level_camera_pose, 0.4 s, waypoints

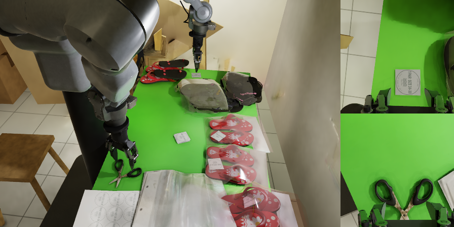R -155 701 579, 0 100 0, 87 0 -49, 66. L 133 702 1212, 0 100 0, 1 0 -100, 56. Camera 748, 0 64 77, 100 0 0
R461675395500600500587500451066 L533676553500600500501500400056

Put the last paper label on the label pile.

R461675395500600500587500451067 L534685553500600500501500400058
